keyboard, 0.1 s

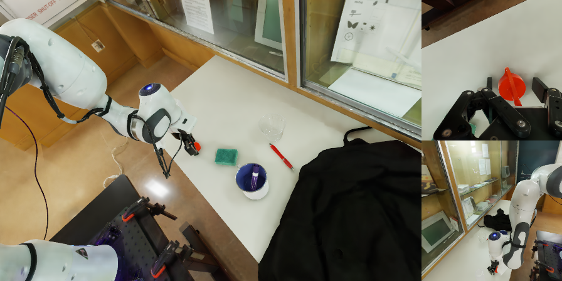R -318 693 485, -1 100 0, -27 0 96, 66. Camera 703, -27 78 56, 94 33 0

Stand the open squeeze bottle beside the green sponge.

> r13 z22
